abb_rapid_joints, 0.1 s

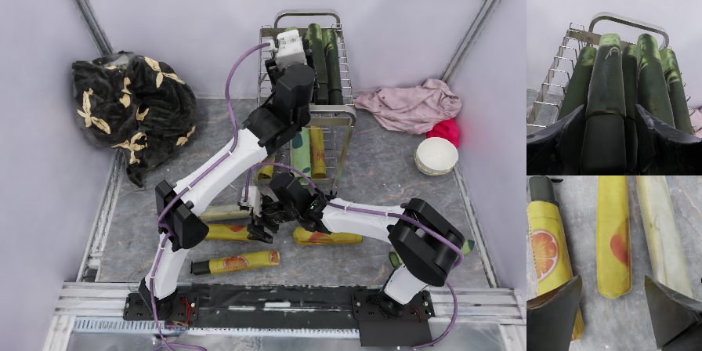R joints 51 93 51 4 -28 -20, 203 64 92, 5 83 -55, 100 -7 -1, 66. L joints -49 122 132 -11 -50 -15, 476 -51 409, 100 2 -2, 2 -97 26, 49. Camera -158 12 962, 51 2 -86, 0 -100 -2
T_ROB_R: MoveAbsJ [51.4,93.4,50.7,3.6,-27.9,-20.2], vmax, fine, tool0;
T_ROB_R: g_MoveTo 65.5;
T_ROB_L: MoveAbsJ [-49.1,122.2,132.3,-11.2,-50.2,-15.5], vmax, fine, tool0;
T_ROB_L: g_MoveTo 49.2;

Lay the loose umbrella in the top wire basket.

T_ROB_R: g_MoveTo 65.9;
T_ROB_L: MoveAbsJ [-49.0,122.3,133.0,-12.2,-51.5,-15.1], vmax, fine, tool0;
T_ROB_L: g_MoveTo 50.5;
